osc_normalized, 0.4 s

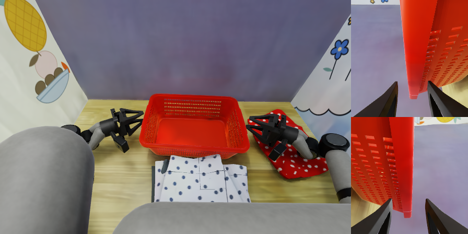R 470 -198 106, 43 90 0, 1 -1 100, 40. L 495 186 104, 43 -90 1, 0 -1 -100, 36. Base. Camera 63 58 548, 70 1 -71, 1 -100 0

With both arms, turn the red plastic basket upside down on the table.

[0.025, 0.055, -0.004, 0.002, 0.002, 0.003, 0.10, 0.030, -0.005, 0.020, 0.007, -0.016, 0.010, 0.19, 0.000, 0.000, 0.000]
